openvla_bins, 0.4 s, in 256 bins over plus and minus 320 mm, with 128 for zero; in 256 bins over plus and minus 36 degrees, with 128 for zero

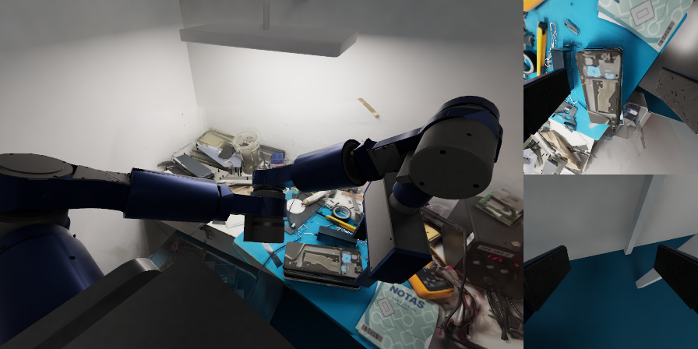R 644 547 493, 52 19 83, 75 37 -55, 86. L 188 155 468, -3 68 74, -21 72 -67, 85. Base. Head 41 38. Camera 526, -1 -79 -61

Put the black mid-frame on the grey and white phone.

128 128 128 128 128 128 255 119 126 119 136 139 119 251 128 128 128 128 128
